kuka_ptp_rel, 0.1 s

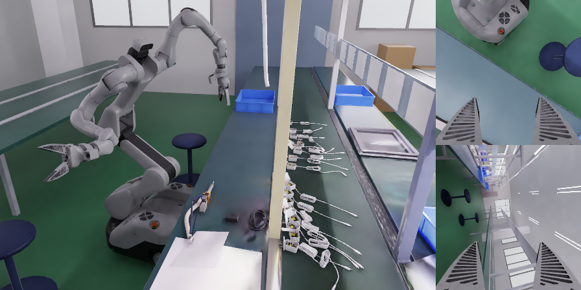R joints -103 -8 34 -135 -34 -70 -34, 46 -789 266, 0 -98 18, -13 18 98, 119. L joints -108 0 -137 -120 -7 -38 10, 319 483 218, 8 8 -99, -70 71 0, 119. Base. Head 0 30. Camera 1082 -1597 822, -34 86 -39, 93 36 0

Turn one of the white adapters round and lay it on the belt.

L: GRIP(119.0)
SET_base({forward 5.0, left -0.5, turn_left -0.43})
